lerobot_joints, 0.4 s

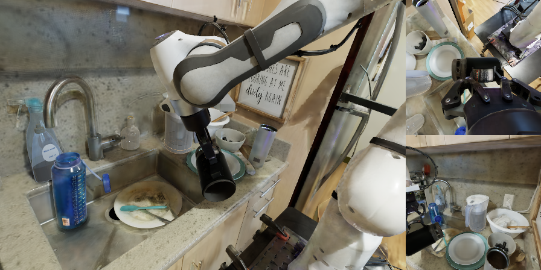R joints 4 -11 16 -138 -18 106 -27, 373 50 364, -19 -44 -88, -81 57 -11, 62. Camera 30 502 687, 59 -69 -42, -71 -69 13
{"j1.pos": 3.7, "j2.pos": -11.5, "j3.pos": 16.3, "j4.pos": -138.3, "j5.pos": -17.8, "j6.pos": 105.8, "j7.pos": -26.6, "grip.pos": 70}

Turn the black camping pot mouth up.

{"j1.pos": 8.5, "j2.pos": -13.6, "j3.pos": 11.6, "j4.pos": -139.9, "j5.pos": -19.9, "j6.pos": 104.7, "j7.pos": -79.9, "grip.pos": 24}
